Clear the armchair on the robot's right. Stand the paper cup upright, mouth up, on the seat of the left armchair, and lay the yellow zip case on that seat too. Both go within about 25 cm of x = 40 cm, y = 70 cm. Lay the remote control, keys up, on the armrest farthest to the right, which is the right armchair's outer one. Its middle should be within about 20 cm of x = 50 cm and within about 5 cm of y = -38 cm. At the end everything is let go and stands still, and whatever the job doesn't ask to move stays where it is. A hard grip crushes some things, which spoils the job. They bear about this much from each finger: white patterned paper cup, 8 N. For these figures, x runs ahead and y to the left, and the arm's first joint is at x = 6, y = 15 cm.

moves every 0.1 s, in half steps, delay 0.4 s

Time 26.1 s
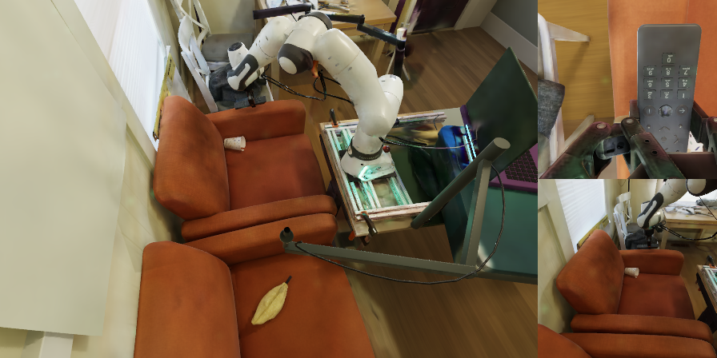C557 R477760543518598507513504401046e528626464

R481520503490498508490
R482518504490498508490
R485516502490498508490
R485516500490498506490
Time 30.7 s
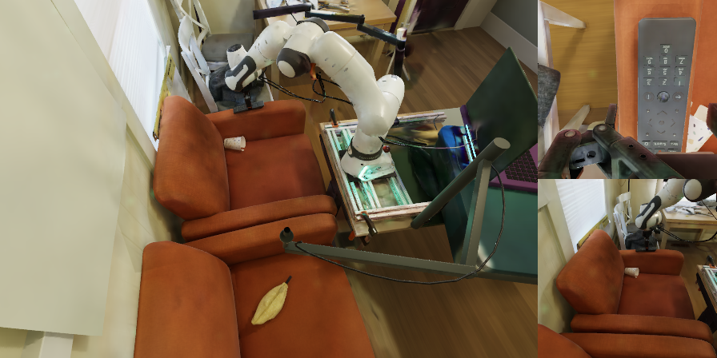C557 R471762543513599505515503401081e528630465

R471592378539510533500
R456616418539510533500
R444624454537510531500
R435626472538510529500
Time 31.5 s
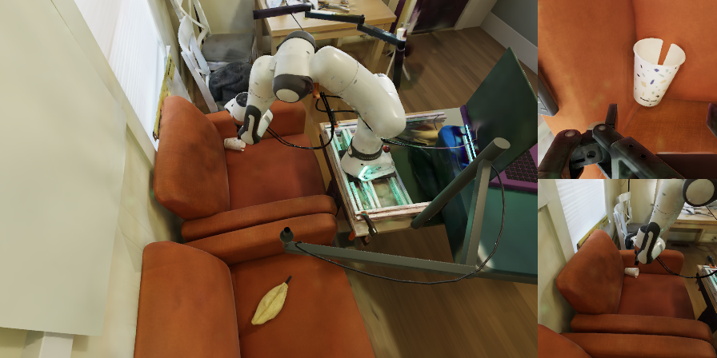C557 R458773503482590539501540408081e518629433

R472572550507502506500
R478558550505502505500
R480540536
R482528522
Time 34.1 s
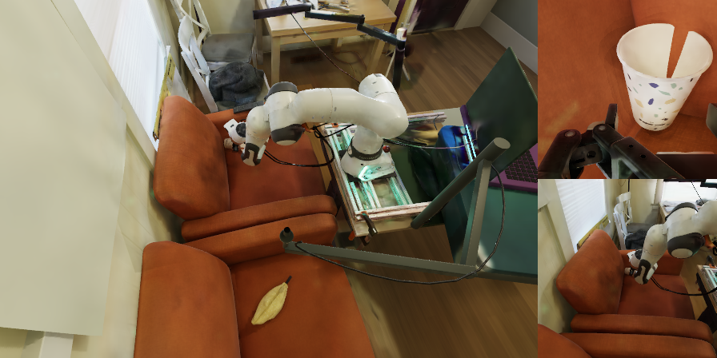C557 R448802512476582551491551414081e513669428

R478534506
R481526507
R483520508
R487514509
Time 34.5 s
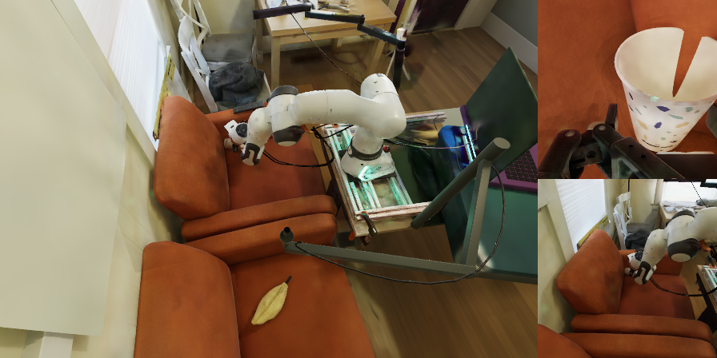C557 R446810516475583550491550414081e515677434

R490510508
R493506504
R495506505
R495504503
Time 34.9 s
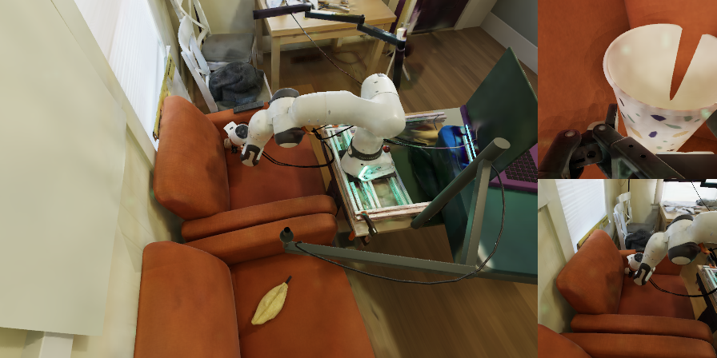C557 R445813517474583549491549413081e516681436

R497504503
R497504503
R499502504
hold
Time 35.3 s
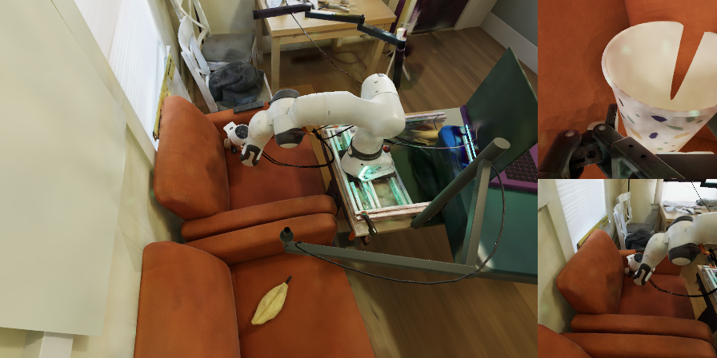C557 R444814517474583549492549413081e517682436

hold
hold
hold
hold
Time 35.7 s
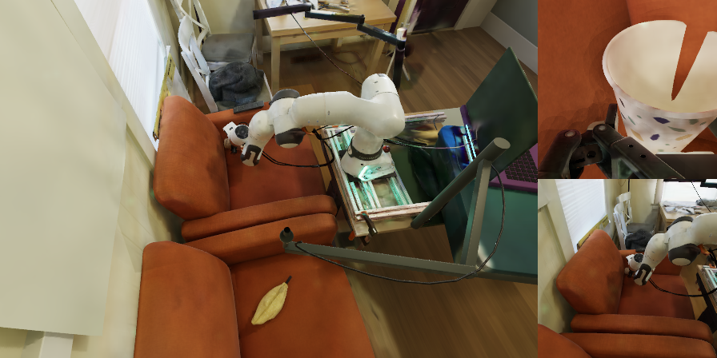C557 R444814518474583549492549413081e517683437

hold
R501500498500502500494
R501500498500502500494
R501500498501500498495
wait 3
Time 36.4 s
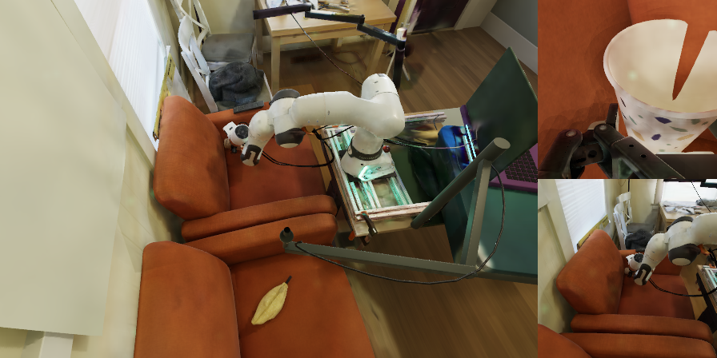C557 R444814518474583549492549413077e517683437

hold
hold
hold
hold
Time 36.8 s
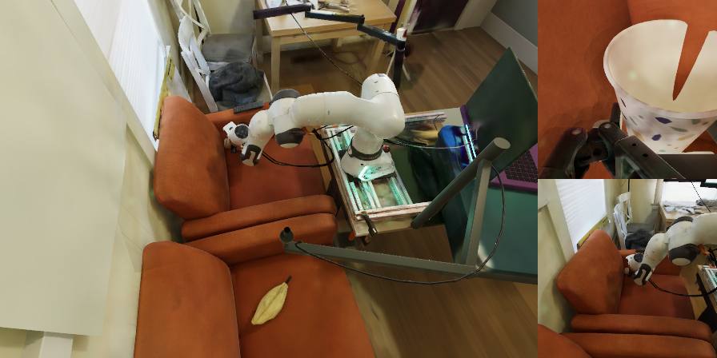C557 R444814518474583549492549413074e517683437

R510498501
R517498498
R521498498
R524496496
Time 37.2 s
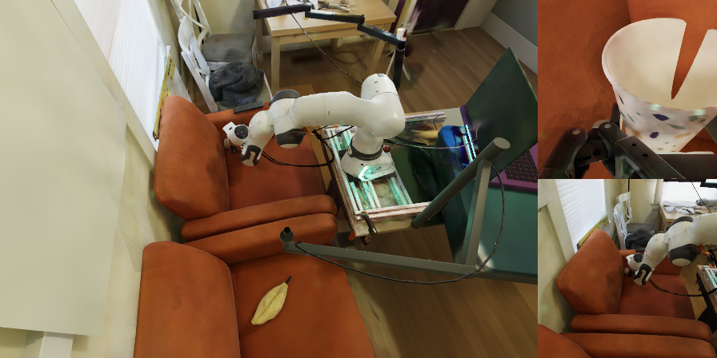C557 R443814518474583549493549413074e517683437

R524496496
R524496494
R522496494
R525498492
R521498491
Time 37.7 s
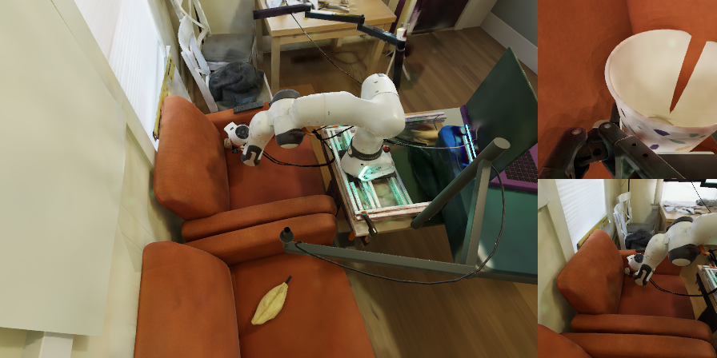C557 R446815518475583550493550414074e517683437

R518500488
R516500488
R514500487
R514500487
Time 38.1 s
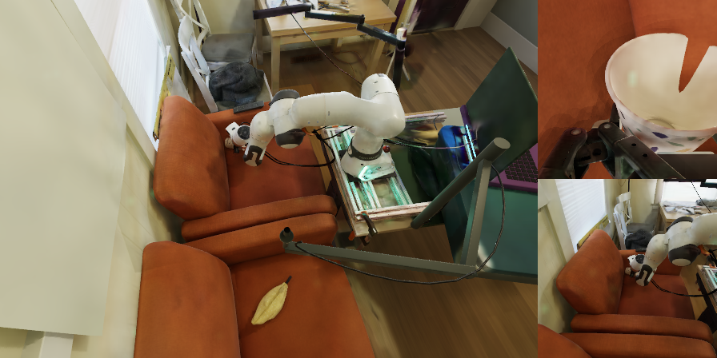C557 R447815519474582551493551414075e517683437

R514500487
R512500487
R509500490
R506500491
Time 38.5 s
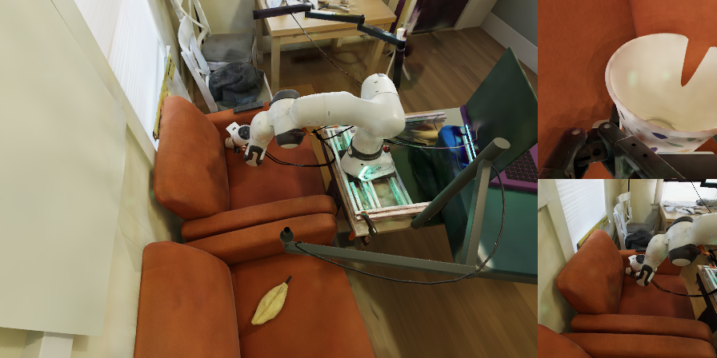C557 R448815519474582551493551414075e517683436

R504500495
hold
hold
hold
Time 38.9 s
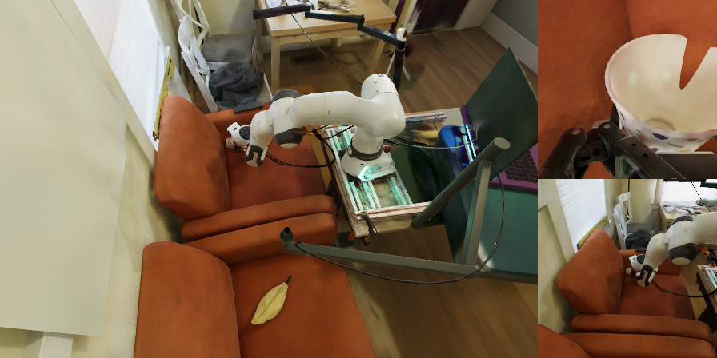C557 R449815518474582550492550414075e517682436

R497492497
R496484493499500498500
R494462484498500493500
R491442479497500487500
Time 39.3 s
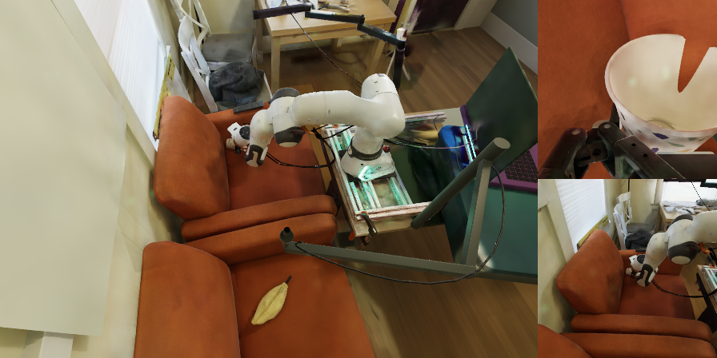C557 R450815517474583550492549413075e516681436

R491420479499500481500
R492404477498502477500
R498420485499502481500
R504442495501502488500
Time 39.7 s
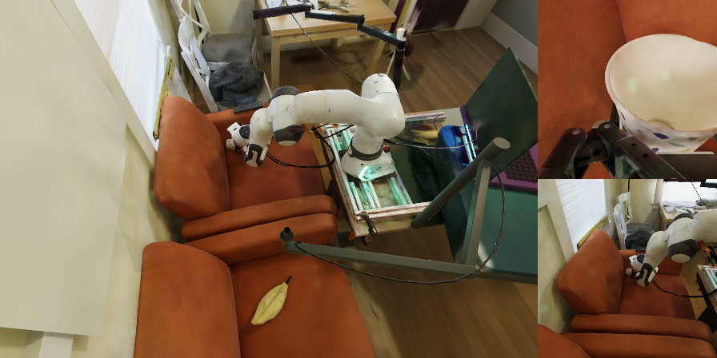C557 R450814516475584548493548413075e515678436

R511466507504502493500
R513484512505502495500
R511490513505502495500
R503490511505500497500
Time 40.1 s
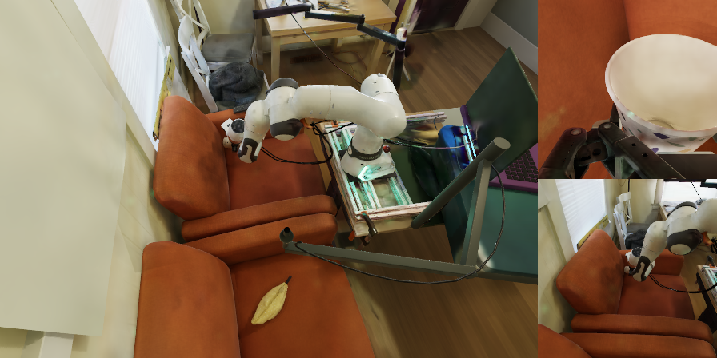C557 R447804511481587546497546411075e513668433

R497488512
R494490509
R496494505
R497498503
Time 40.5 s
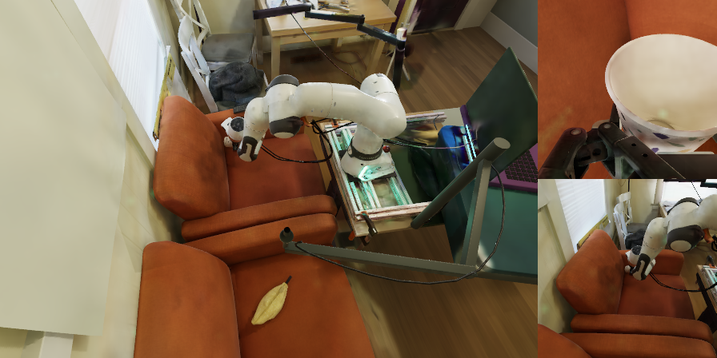C557 R449802511483587546498546411075e513664432

hold
hold
hold
R511478476496506499500
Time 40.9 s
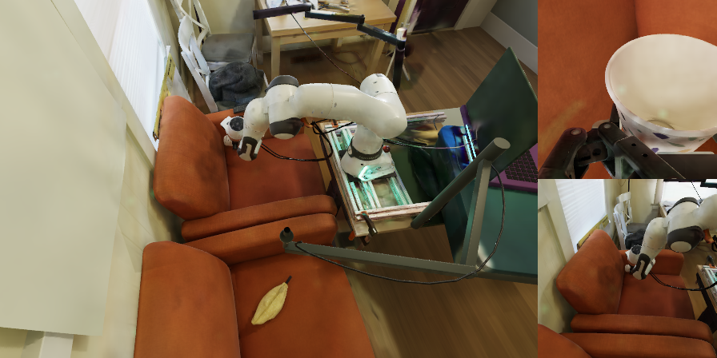C557 R449801512484587547499548412075e513664431

R525456455493510496500
R545416417488516491500
R564382385483520485500
R579358362478524482500
R591348349476524481500
R597352340474526481500
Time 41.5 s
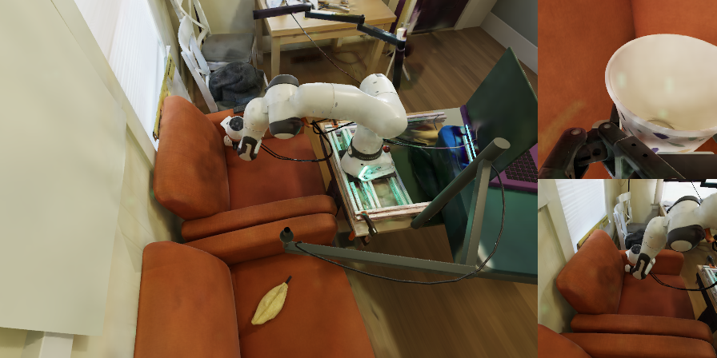C557 R450799510486587547498547412075e513660429

R599362334474526482500
R591378326474526482500
R582392319476524483500
R571404314476524483500
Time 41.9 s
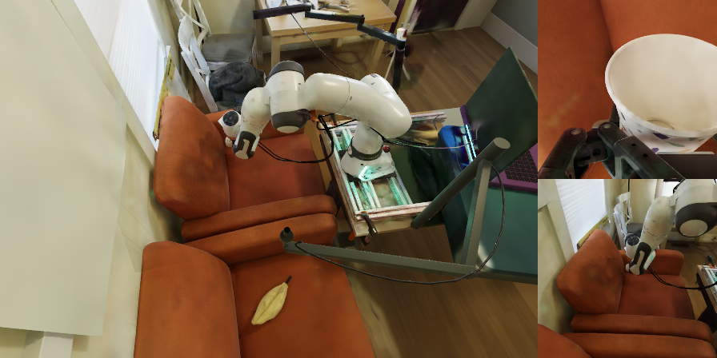C557 R456781493498591541492540409075e515639417

R563410314477522485500
R556414316477522485500
R553414320479522486500
R550414323479522484500
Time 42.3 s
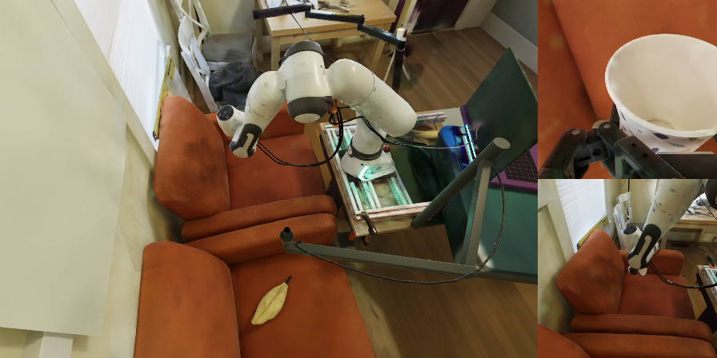C557 R468764467512595529484531406075e526618406

R548414324479522484500
R552426323479522484500
R555436322479522486500
R562458316477522485500
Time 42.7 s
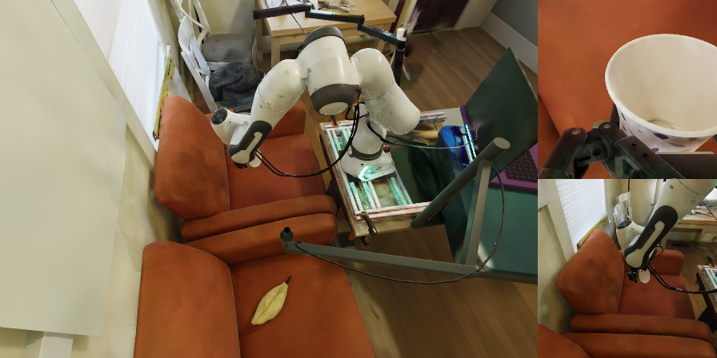C557 R475752438523596516475522406075e537605400

R570474312477524485500
R574488311477524485500
R576496313477524485500
R576500313477524485500
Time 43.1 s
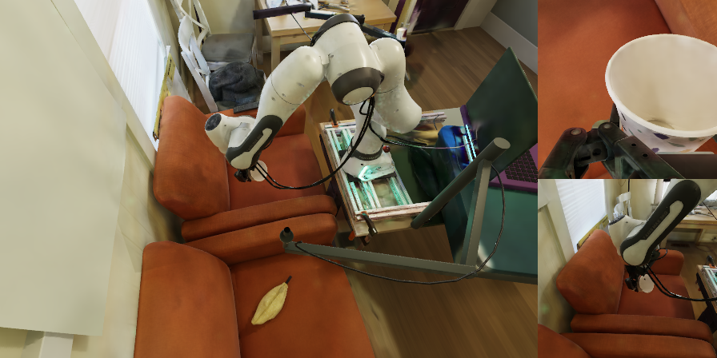C557 R483742411534594504466516407075e546597399

R573500315479524484500
R573498317479524484500
R571498316479524484500
R569498316479524484500
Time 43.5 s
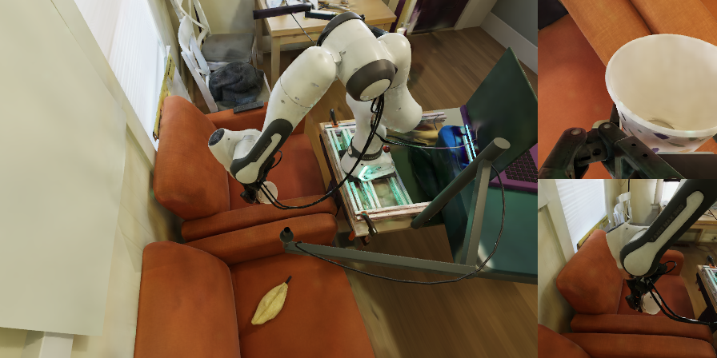C557 R495740383541591490457509410075e551594397

R565500315479524484500
R563510314479524484500
R561522313479524484500
R562544318481524485500
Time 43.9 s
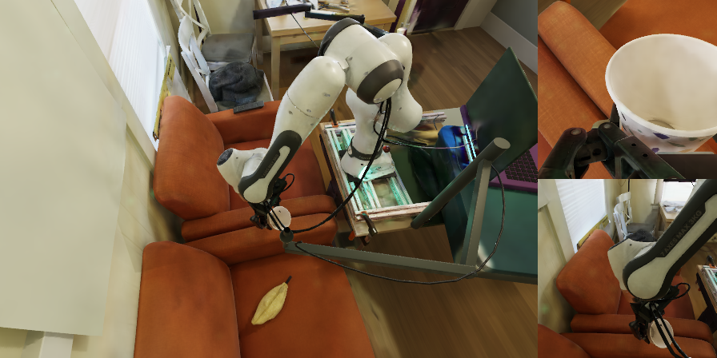C557 R508740354547585475447504415075e553595393

R561566322483524487500
R563590330483526487500
R564606335483526487500
R564616339481524487500
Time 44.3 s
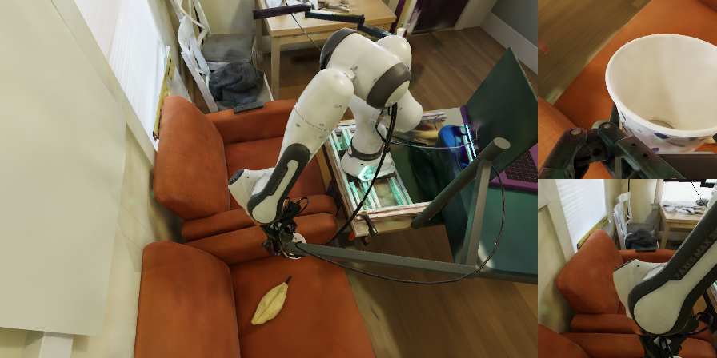C557 R521739327552576460438501421075e554597388

R564622341478522488500
R562624341478522488500
R560624340478524490500
R551628350480522490500
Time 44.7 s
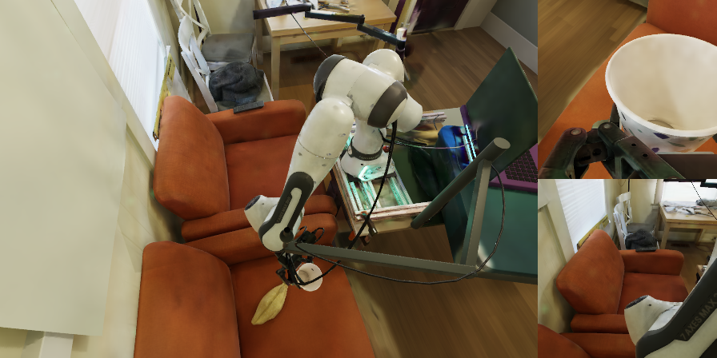C557 R535749302553566447429501430075e551607379

R547630359481520493500
R528634388486516496500
R514638409490514499500
R499630435493512504500
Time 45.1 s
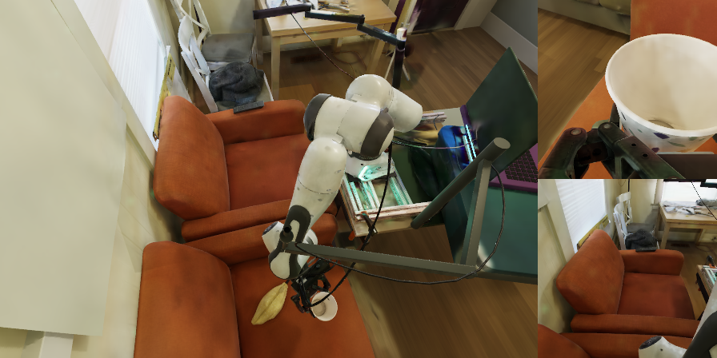C557 R548764281553555436422502437075e547624369

R488620451495510505500
R483598464496508507500
R482580468496506507500
R483562471496506507500
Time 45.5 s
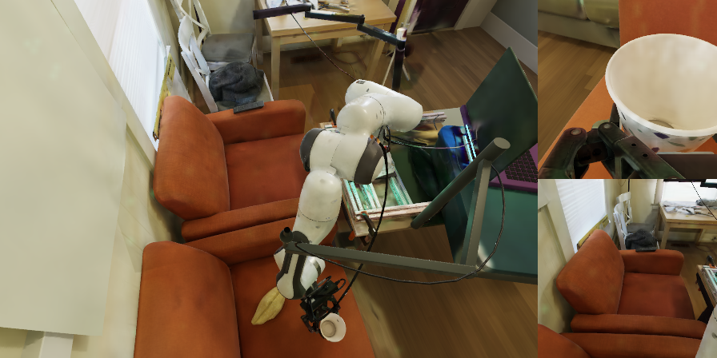C557 R557781267552549430419503442075e546644362

R485550473496506507500
R487536478498504508500
R489524480498504508500
R488516482498504506500
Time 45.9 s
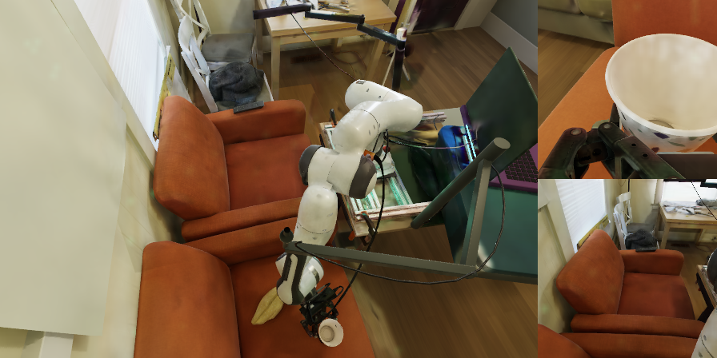C557 R557794265551548429418503443075e547658360

R488512484498504506500
R489512487498504506500
R491512489500504506500
R492512492500504506500
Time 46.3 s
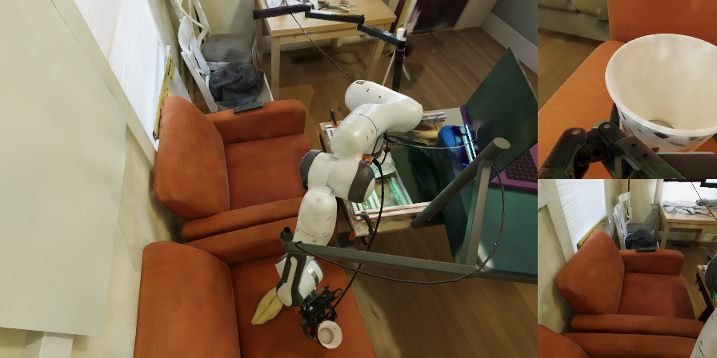C557 R557798263551548428417502444075e547662360

R496508493
R497504495
hold
hold
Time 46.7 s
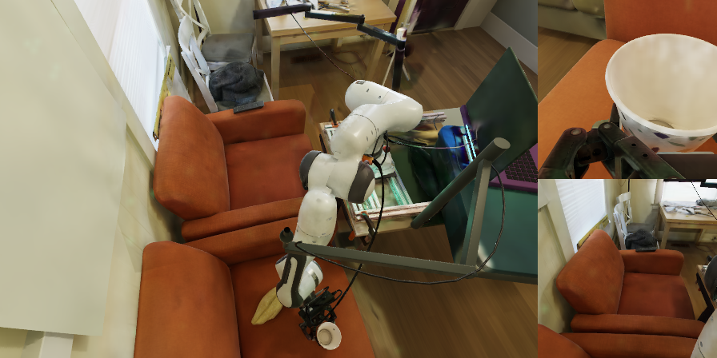C557 R556798262549548428417501444075e548663359

hold
hold
hold
R498502501500500500514
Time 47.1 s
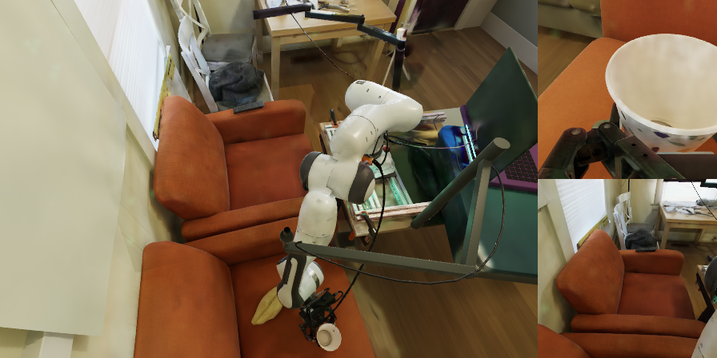C557 R555799262548549427416500445075e548664359

R499502502500500500514
R500500500500498500512
hold
hold
hold
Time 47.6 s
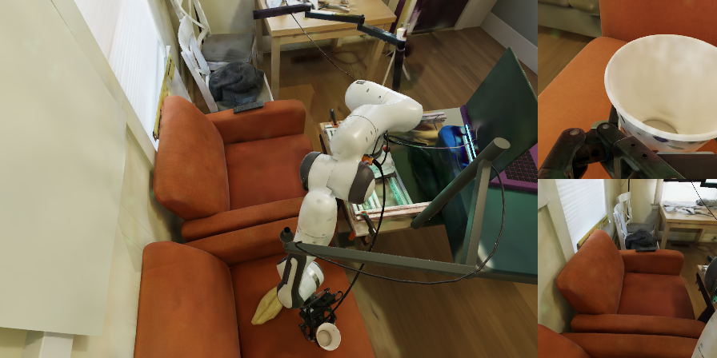C557 R555799262547549427416500445081e548664359

R503498503
R503498503
R503498503
R503498503
R503498503
R487484524
R473468547
R458448570
R448426585
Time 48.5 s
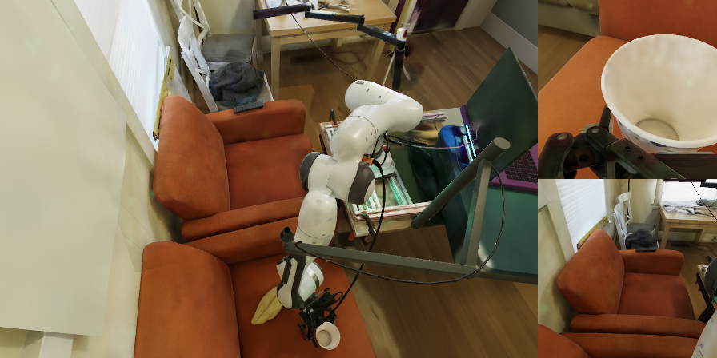C557 R555800261547549427416499445088e548664359

R449414588
R457410584
R472418573
R485428564
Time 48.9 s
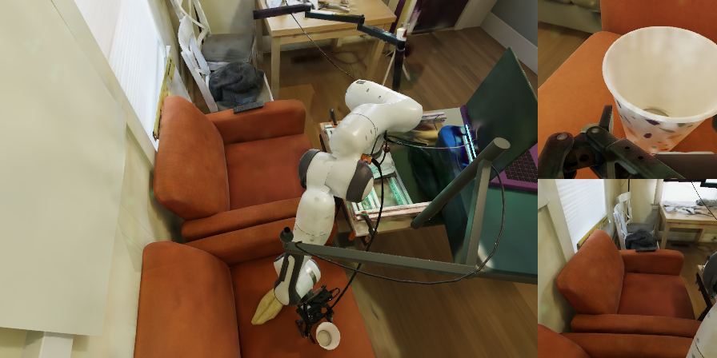C557 R551798266548550428417499445088e546661361

R500448548
R507464535
R510474523
R509482519
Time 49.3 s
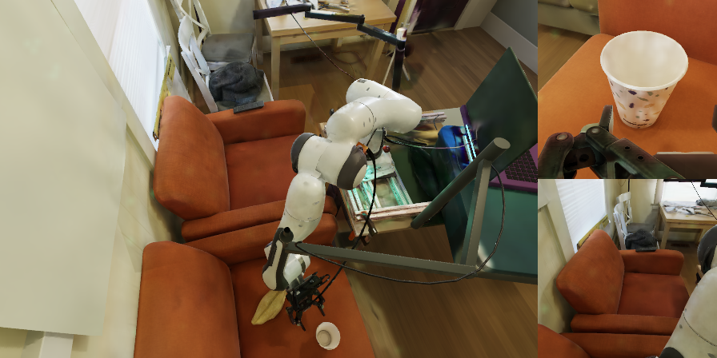C557 R543789275547549427416499445088e540651365

R505486514
R499488510
R496492505
R496496501
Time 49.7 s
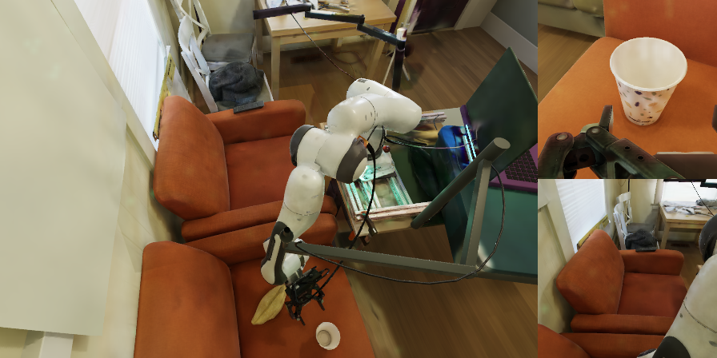C557 R543785278548549427417500445088e539646367

hold
R501504496
R501504496
R501504496
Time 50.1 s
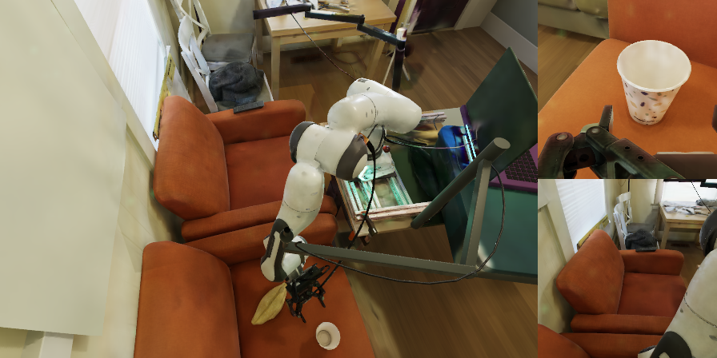C557 R543783280548549427417500444088e539643368

R501504496
R501504496
R501504496
R501504496
R501504496
R501504496
R501504496
R501504496
R499504498
R499504498
R499504498
R499504498
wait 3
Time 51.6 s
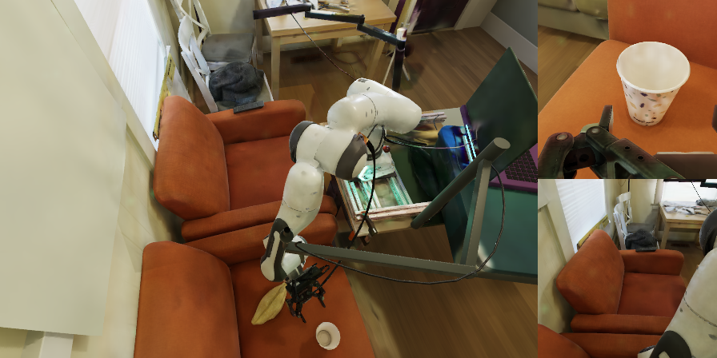C557 R543783280548549427417500444088e538643368

hold
hold
hold
hold
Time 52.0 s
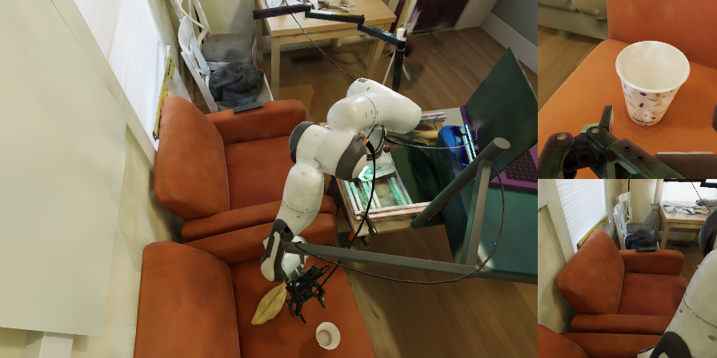C557 R543783280548549427417500444088e538644368

hold
hold
hold
hold
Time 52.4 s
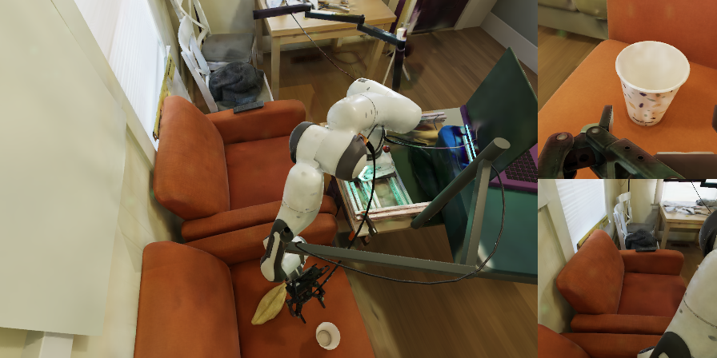C557 R543783280548549427417499444088e538644368

hold
hold
hold
hold
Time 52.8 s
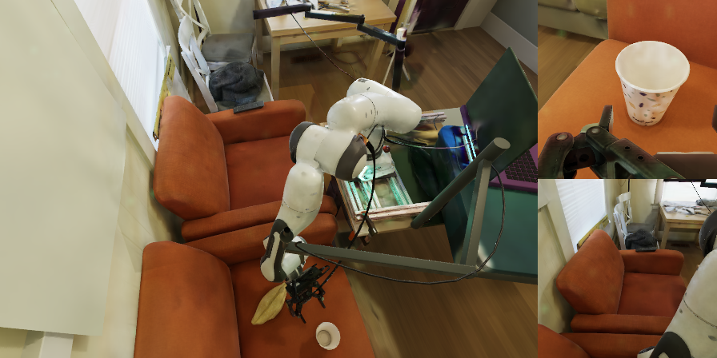C557 R543783280548549427417499444088e538644368

done
